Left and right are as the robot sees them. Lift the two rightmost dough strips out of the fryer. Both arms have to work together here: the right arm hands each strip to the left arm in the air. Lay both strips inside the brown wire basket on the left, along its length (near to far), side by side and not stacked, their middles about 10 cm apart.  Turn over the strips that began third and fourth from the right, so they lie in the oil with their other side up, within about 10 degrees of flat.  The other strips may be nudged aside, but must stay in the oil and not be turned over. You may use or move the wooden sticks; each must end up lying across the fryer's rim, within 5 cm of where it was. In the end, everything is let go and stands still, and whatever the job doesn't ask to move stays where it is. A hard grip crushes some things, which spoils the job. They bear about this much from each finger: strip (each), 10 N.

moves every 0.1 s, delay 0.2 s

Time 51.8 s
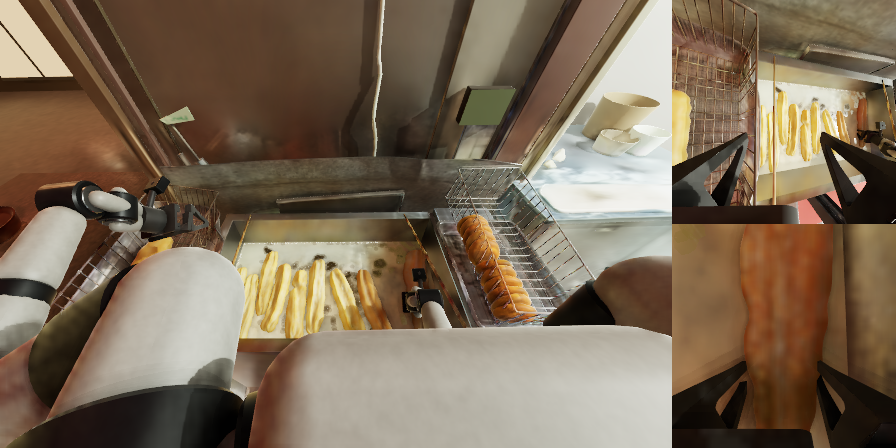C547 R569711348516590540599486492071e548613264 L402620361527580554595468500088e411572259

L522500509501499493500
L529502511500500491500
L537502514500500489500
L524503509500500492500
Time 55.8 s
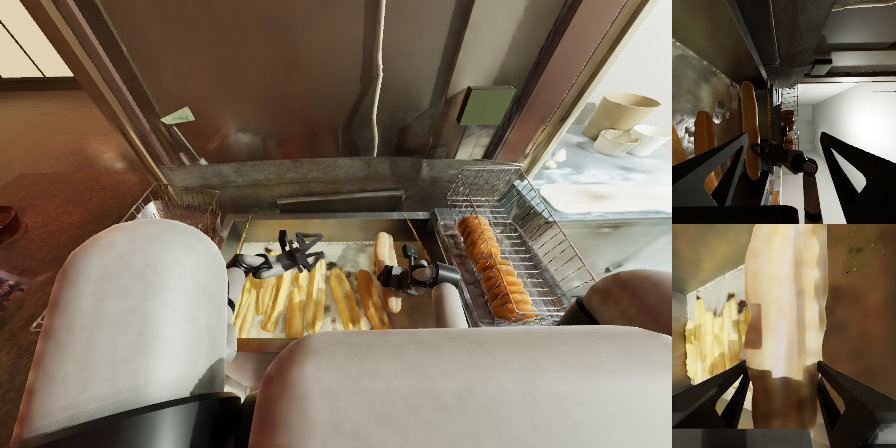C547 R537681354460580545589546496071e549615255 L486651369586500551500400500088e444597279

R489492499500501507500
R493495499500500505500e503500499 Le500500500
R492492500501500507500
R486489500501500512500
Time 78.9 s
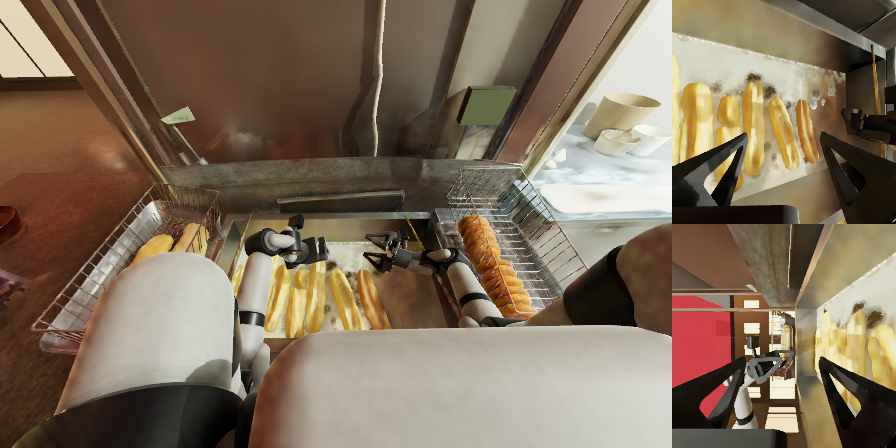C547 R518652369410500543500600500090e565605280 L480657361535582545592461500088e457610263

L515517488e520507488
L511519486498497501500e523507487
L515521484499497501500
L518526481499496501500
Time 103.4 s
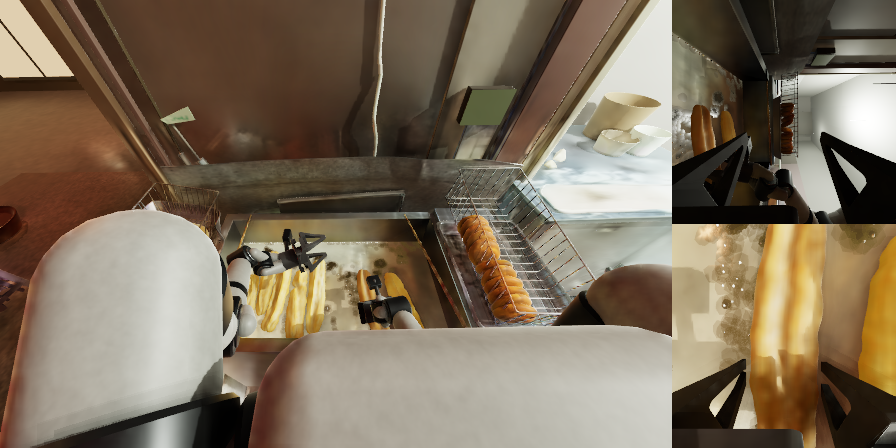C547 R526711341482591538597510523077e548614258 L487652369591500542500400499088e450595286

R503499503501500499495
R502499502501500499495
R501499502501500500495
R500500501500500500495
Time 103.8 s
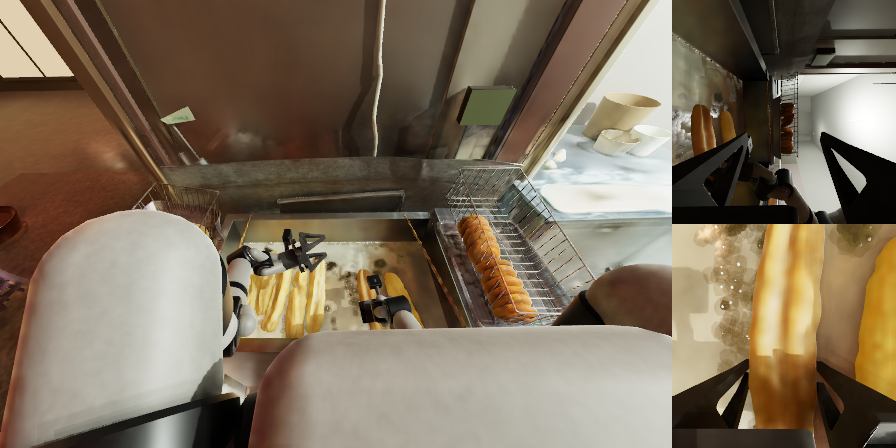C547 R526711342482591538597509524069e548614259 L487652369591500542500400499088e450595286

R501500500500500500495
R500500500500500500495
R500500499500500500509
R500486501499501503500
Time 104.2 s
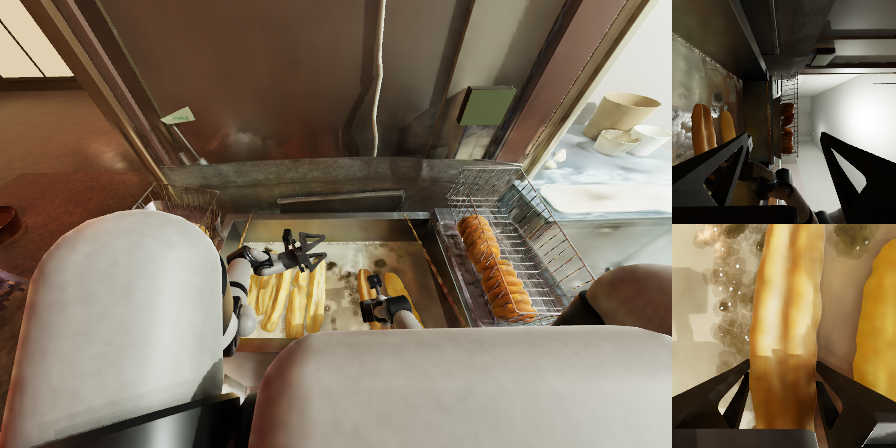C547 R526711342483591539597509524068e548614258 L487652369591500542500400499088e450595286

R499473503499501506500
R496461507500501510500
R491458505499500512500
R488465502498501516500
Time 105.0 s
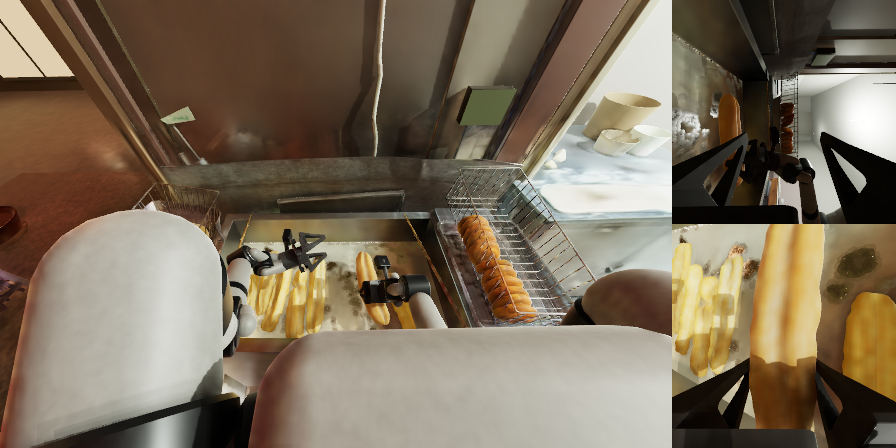C547 R523689347460584537592535519068e551615254 L487652369591500542500400499088e450595286

R481471506498502520500
R482472506498502520500
R483472508499503520500
R485475509499503520500
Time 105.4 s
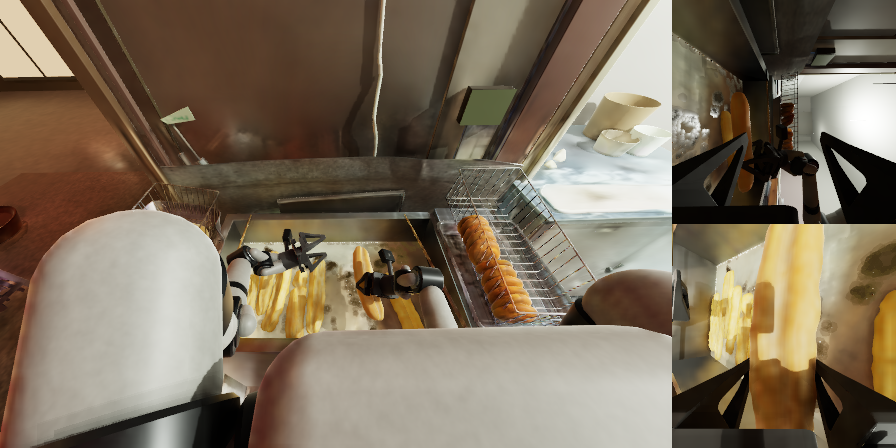C547 R518681348444575535582555515068e551615254 L487652369591500542500400499088e450595286

R486477508499502521500
R487479507499502521500
R486480505498502520500
R485480505498502520500
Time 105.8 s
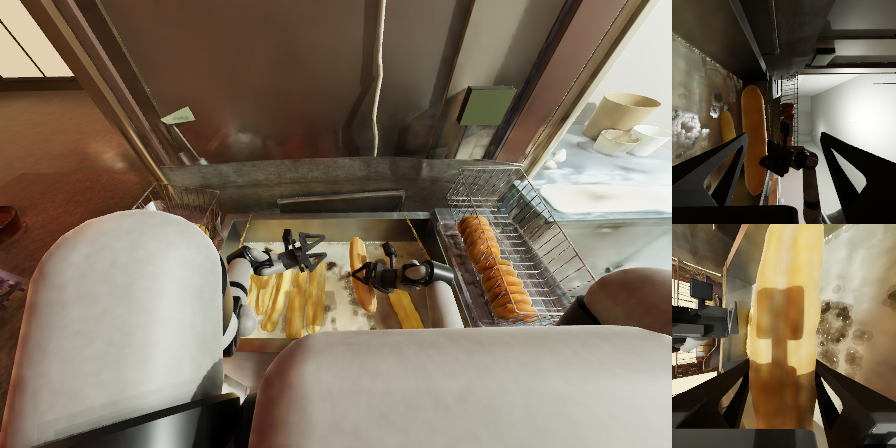C547 R513671351427558537565575510068e549615256 L487652369591500542500400499088e450595286

R486478508498502521500
R491485506499502513500e503499506 Le500499501
R491485505500502512500
R490485504499502516500
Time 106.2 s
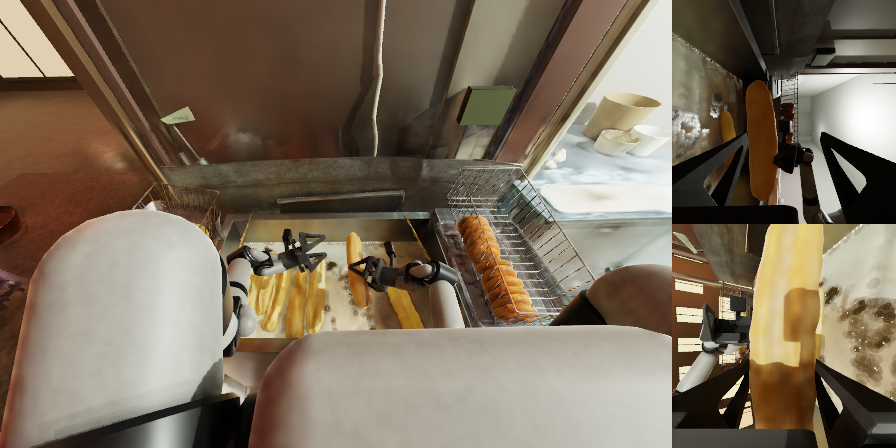C547 R508664353415536538541591505068e548614259 L487652369590500543500400499088e450595286

R487480506499502520500
R488479507498502520500
R487476508499502520500
R489478508499502519500
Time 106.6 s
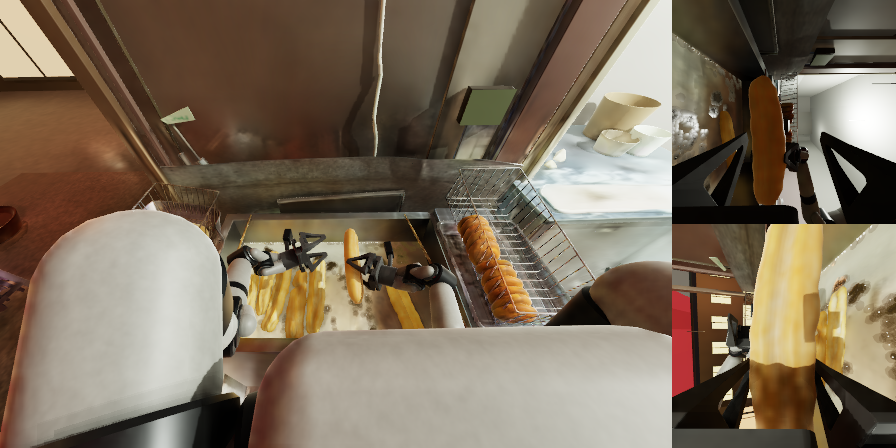C547 R505659354410519540521598501068e548614262 L488652369591499542500400499088e450595286

R492485505500501512500
R496492502500500505500
R499495501
R499495501
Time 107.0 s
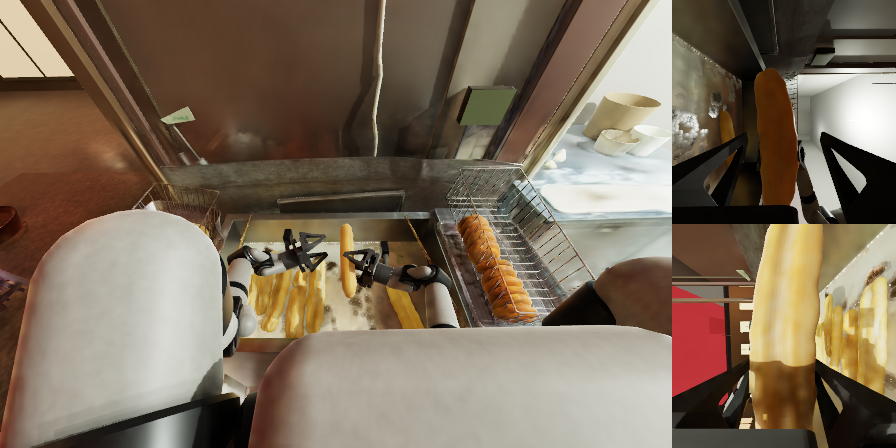C547 R501654356409503542503600499068e546613265 L488652369591499542500400499088e450595286

R499495502
R499495502
R499496501
hold
hold
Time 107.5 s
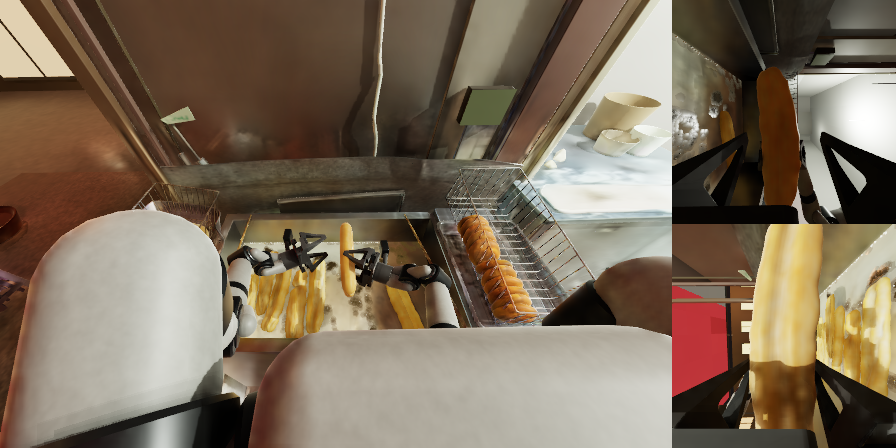C547 R501653356409502542502600499068e546613265 L488652369591499542500400499088e450595286

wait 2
L505503501498500500500
L511505501496500500500
L516504502495500500500
L519501504495501499500
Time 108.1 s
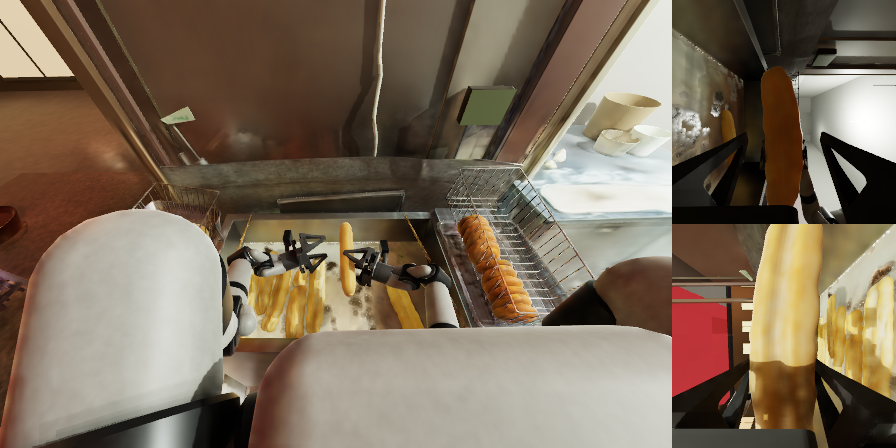C547 R501653356409501542501600499068e546613265 L488654369590501543500400502088e451595287

L520499503497500498500
L521497503
L522496502
L520500499
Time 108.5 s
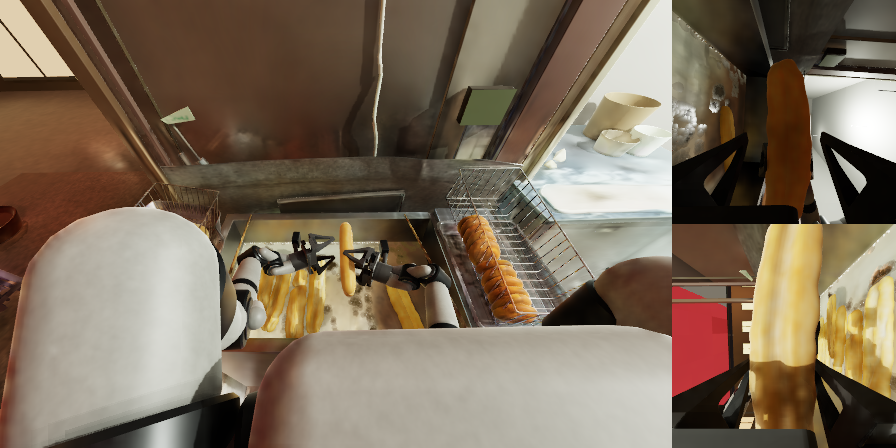C547 R501653356409501542501600499068e546613265 L495655369591504542501400507088e454595288

L516500499
L511498501
L508497501
L508497501
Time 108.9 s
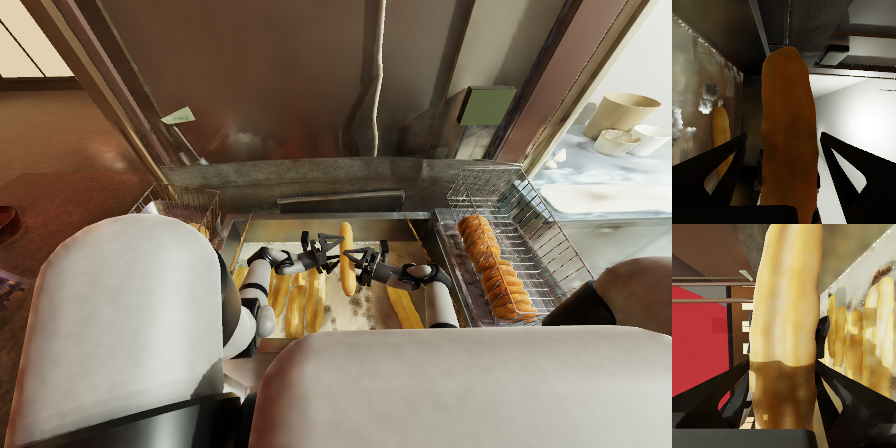C547 R501653356409501542501600499068e546613265 L502655369591504542501400507088e457598286

L508498501
L509498501
L508498501
L508499500
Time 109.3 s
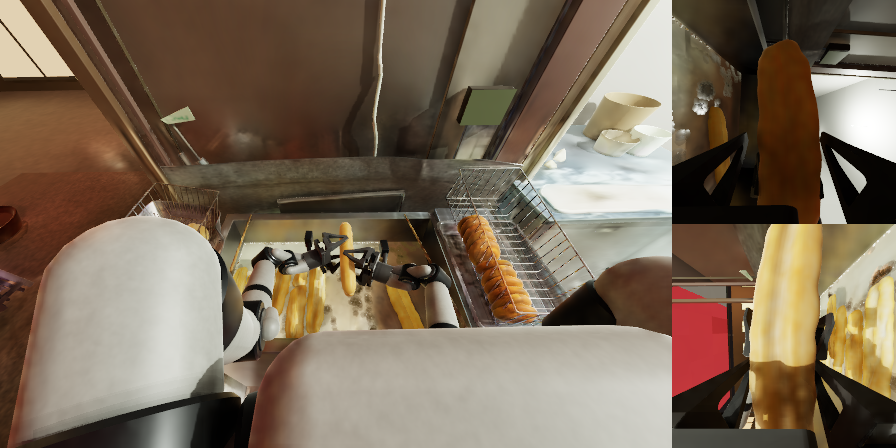C547 R501653356409501542501600499068e546613265 L505655370591503542500400507088e459599286

L505498501500500499495
L502498501500500499495
L501498501500500500495
L501498501500500500495
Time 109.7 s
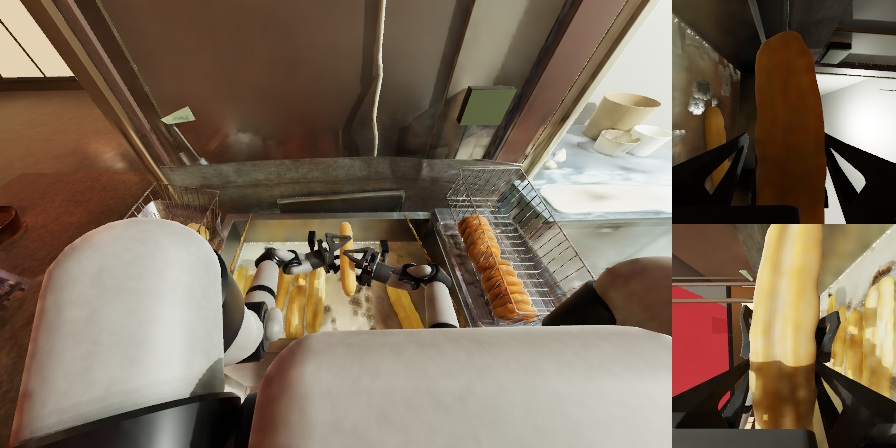C547 R501653356409501542501600499068e546613265 L507655370591503542500400507087e460600285

L500498501501500500495
L500498501500500499495
L500499501500500500495
L500499501500500500495
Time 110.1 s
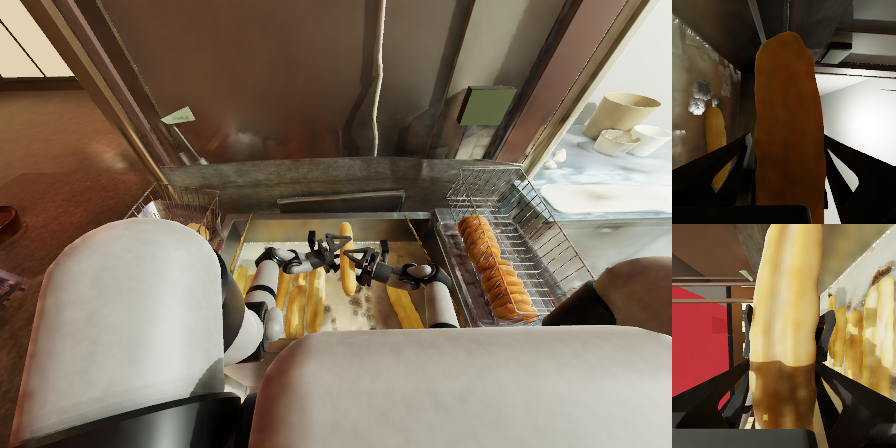C547 R501653357409501542501600499068e546613265 L507655370591503542500400507079e460600286

L500500500500500500495
L500500500500500500495
L500500500500500500495
L499500500500500500495
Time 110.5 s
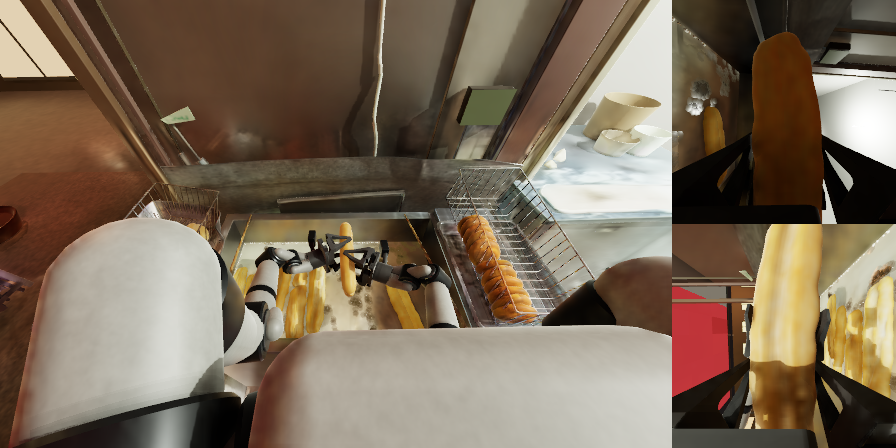C547 R501653356409501542501600499068e546613265 L508654370591503542500400507072e460600286

L499500500500500500495
L499501500500500500495
L500501500500500500495
L500501499500500500495
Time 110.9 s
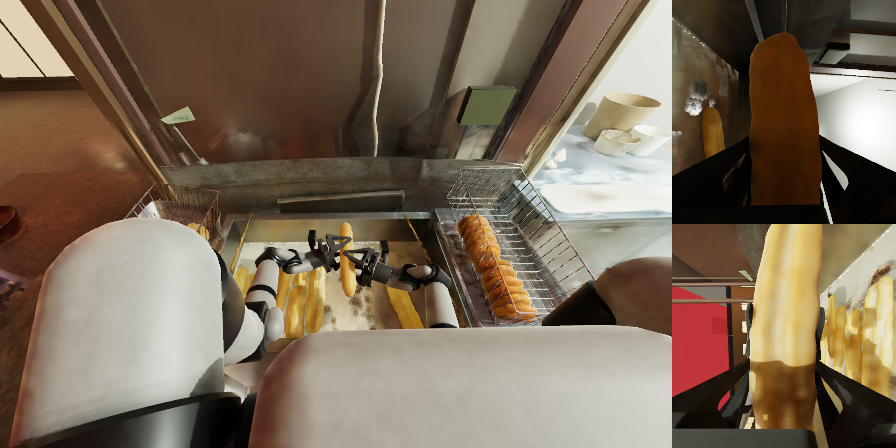C547 R501653356409501542501600499068e546613265 L508654370591502542499400507067e460600286

L500501499500500500495
L500500500500500500509
hold
hold
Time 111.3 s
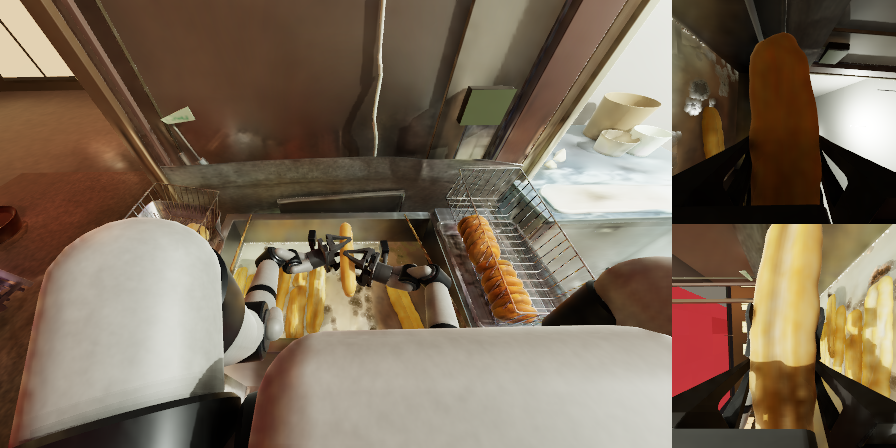C547 R501653356409501542501600499068e546613265 L508654370591502542499400507066e460600286

hold
R500500500500500500523
R500500500500500500523
R500501500500500500513
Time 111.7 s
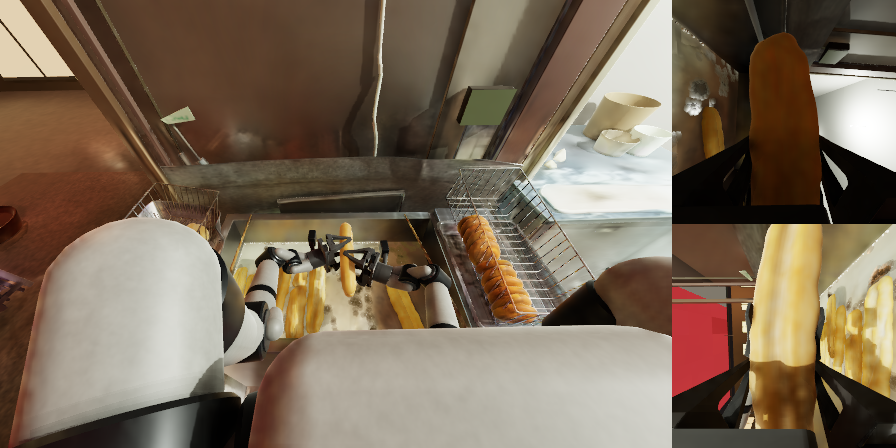C547 R501653356409501542501600499073e546613265 L508654370591502542499400507067e460600286

R500502500
hold
hold
R512502494 L488502499
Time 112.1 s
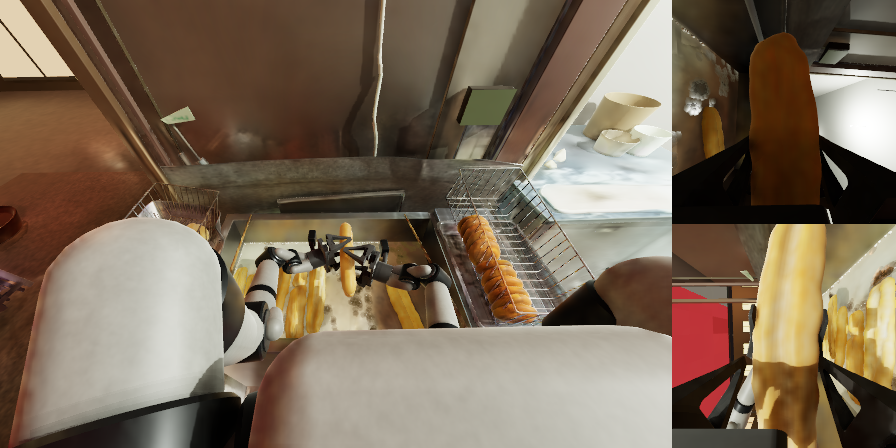C547 R501652357409501542500600499090e546613265 L508654370591502542499400507067e460600286

R523502488 L477503499
R530503490500501495500 L480507497501501509500
R530504493499502490500 L488510496503502518500
R526501498499501486500 L499511492503502518500
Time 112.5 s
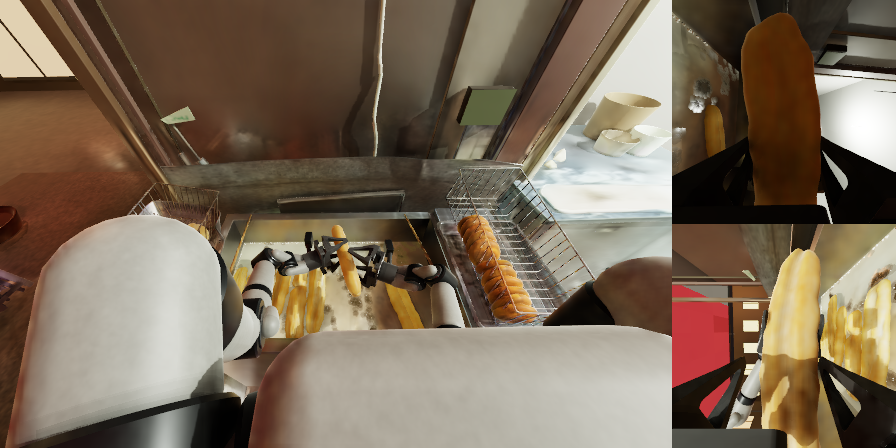C547 R504651356409500542500600500090e548613264 L505655369591501542497400508067e459599286

R525502502500501483500 L503516486501501516500
R525504503500501481500 L504515487501501517500
R526506502499501480500 L504513489502502517500
R527506502499501481500e510501497 L504512490503503517500
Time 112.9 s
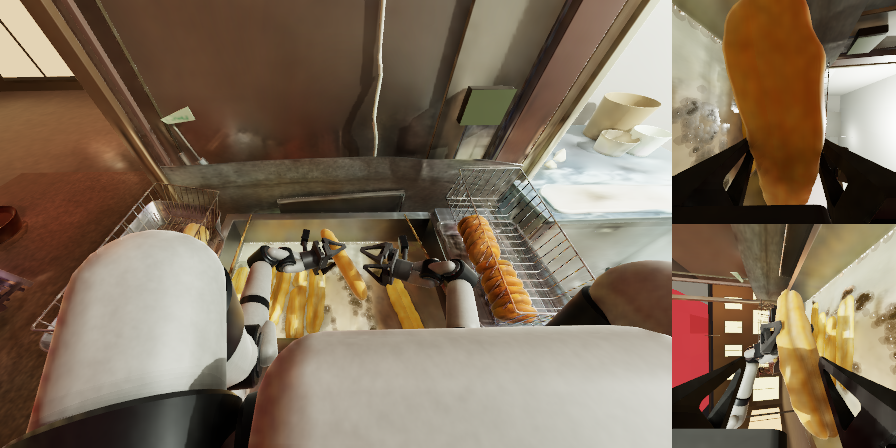C547 R516650356412517544519598501090e550614261 L501661367587528541529404504066e459605277

R527505503499502481500e512501498 L506512490503503517500
R527503503499502481500 L504514490502502517500
R526499505500501482500 L503514490502502518500
R527501504500501481500 L505513491503502518500
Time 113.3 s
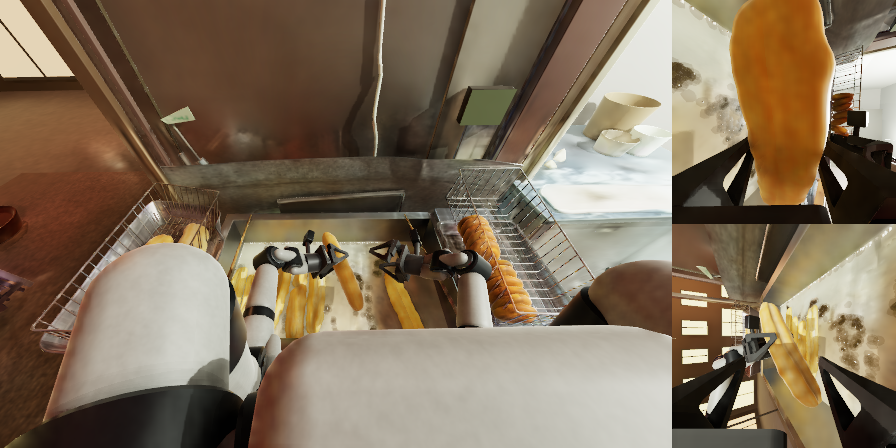C547 R526652357420540545544590500090e553614260 L501666363578548539552415500066e461609270

R529504504500501480500 L506512492503502517500
R527503503499501481500 L505516490503502517500
R526502503499501482500 L504518489503502517500
R514501502500500489500 L504521487502502517500
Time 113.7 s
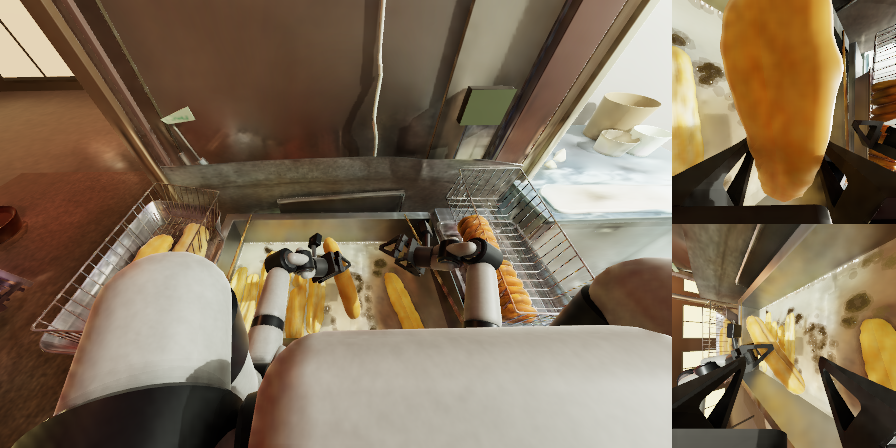C547 R536652359433557547565576500090e555614261 L501672360564567539573432496066e463611265

R505502500500500495500 L503523486502502518500
R502504499 L503523486503502518500
R502503499e509500498 L504522486503502517500
R502504499e510500498 L504523488503502517500
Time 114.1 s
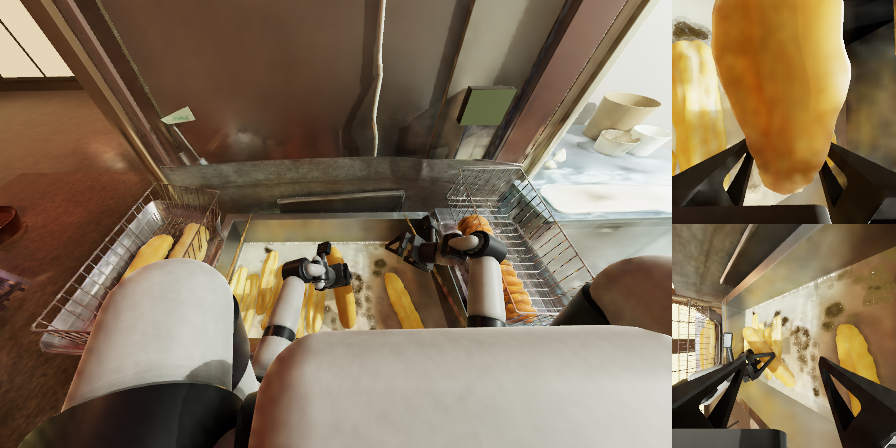C547 R541651360440564547573568500090e556614262 L501681355547579539587451493066e465612262

R501504498 L505525489502502517500
R501502499 L506530492501502515500e523501502
L507531496500501512500e527500507
L510524499500500506500
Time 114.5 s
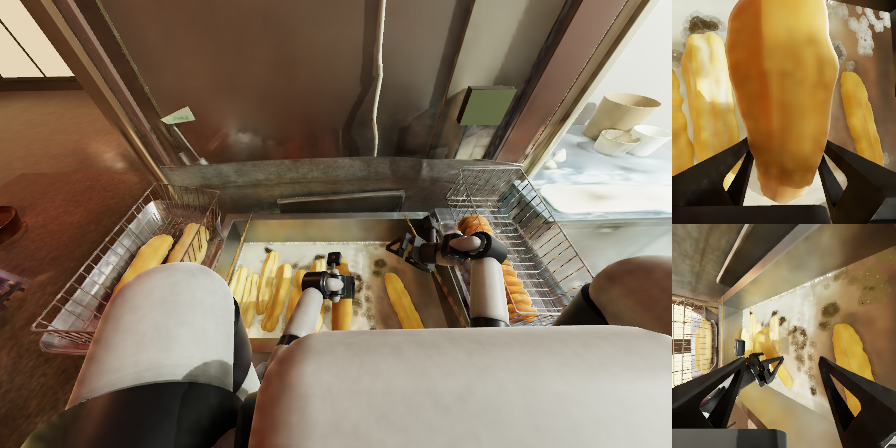C547 R542651360441566547574567500090e558614261 L501692351523588541597479489066e469613260

L508517503501500504500
Re509499499 L502514506501500504500
Re510499499 L502511507501500503500e516497511
R501501500 L503508507501500503500e517497508
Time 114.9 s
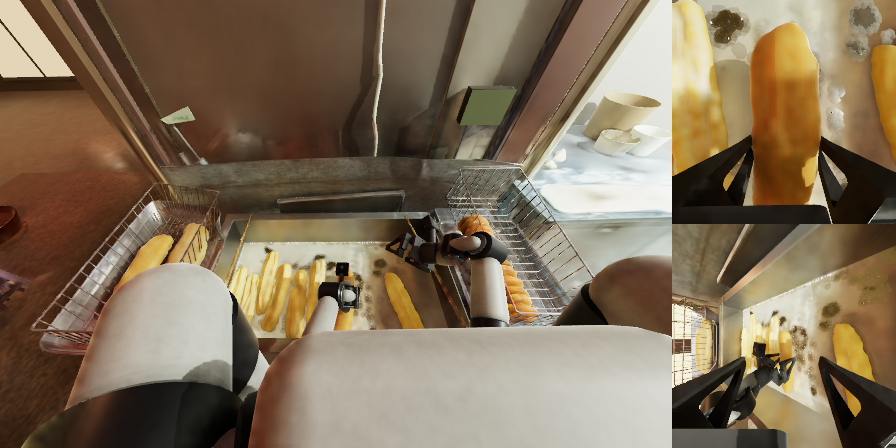C547 R541651360441565547574567500090e558614261 L503703348514590540599489488066e476612263

L507504504
L508505500
L504505502
Re510499499 L503507502
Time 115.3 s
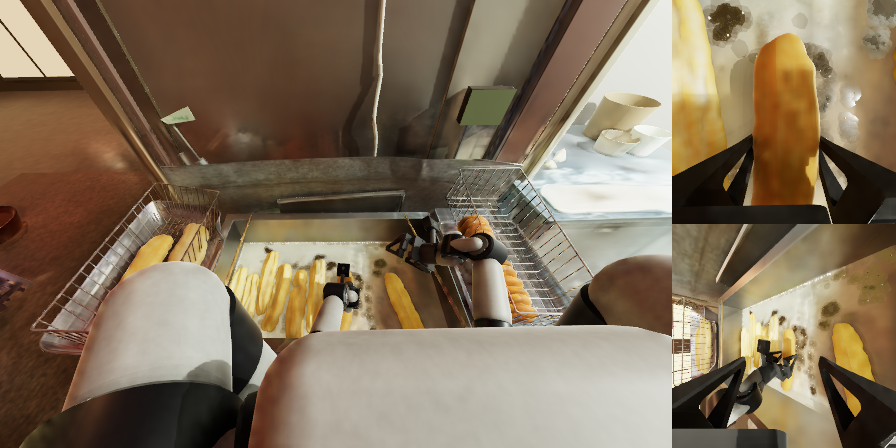C547 R541652359441566547575567500090e560613260 L502706350510591541599494489066e481611266

Re511499499 L502505504e509498504
R502502499 L503505504e510498504
L505504502
L507503499
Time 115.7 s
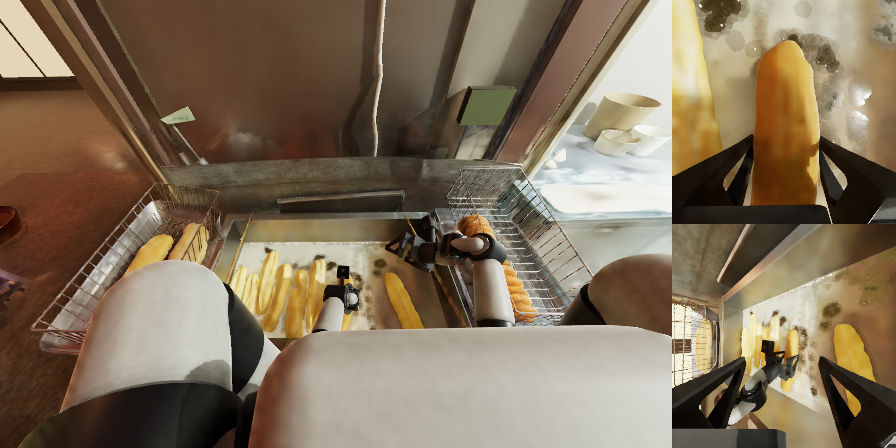C547 R541651360441566547574567500090e562613260 L502709350510591540599494488066e482611268

L503500501
L503500501500500499516
L502499501500500499516
L502499501501500499510
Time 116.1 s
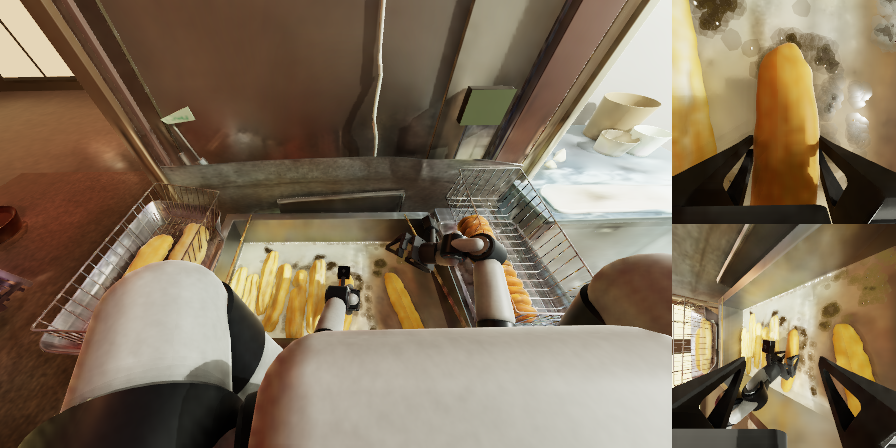C547 R541651360441566547574567500090e563613260 L503710350510591541599494489066e484610269

L501499501
hold
hold
hold
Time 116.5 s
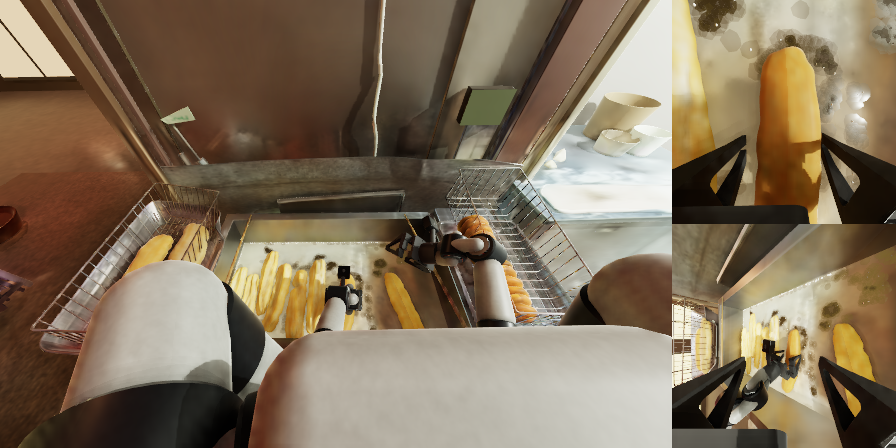C547 R541651360441566547574567500090e563613260 L503710351511590541599493489081e484610269

hold
hold
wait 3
L500489500500500498500
Re500500501 L500489500e495504491
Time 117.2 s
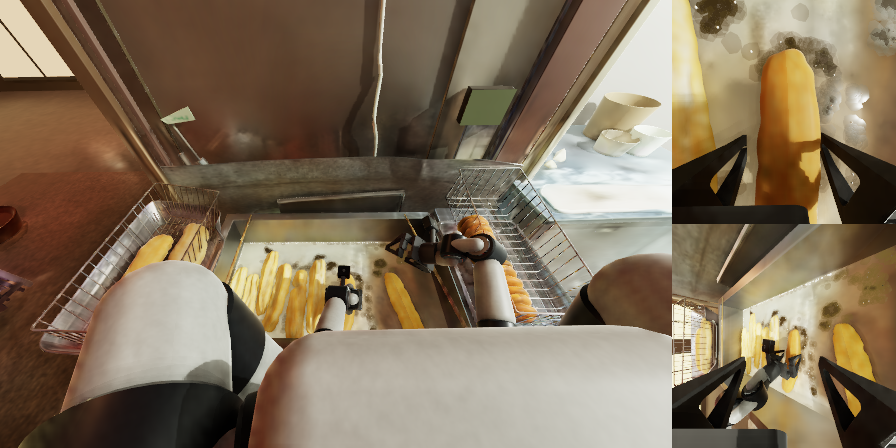C547 R541651360441566547574567500090e563613260 L503710351511590542599493489081e484611268

L500485498499500498500
L497475495498501495500
L495461499499500492500
L488458501501499491509
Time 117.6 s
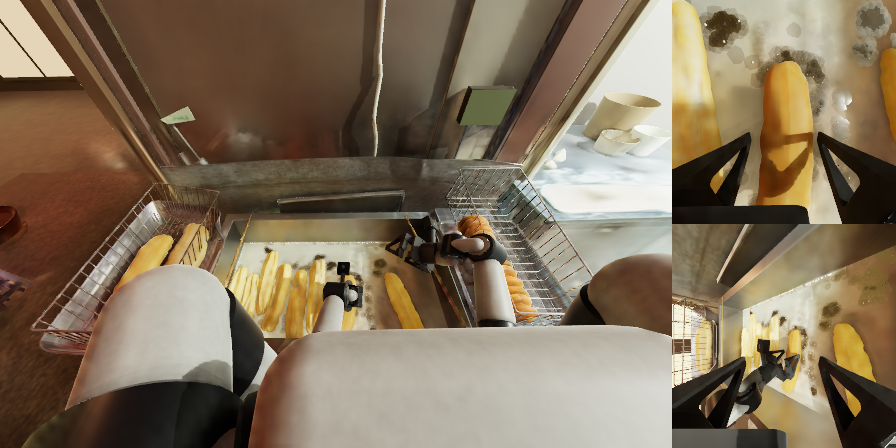C547 R541651360441566547574567500090e563613260 L504705351514590542599490489081e482612265

L484459501501498491509
L477462502501497492505
L472462506502495493500
L471461508502495493500
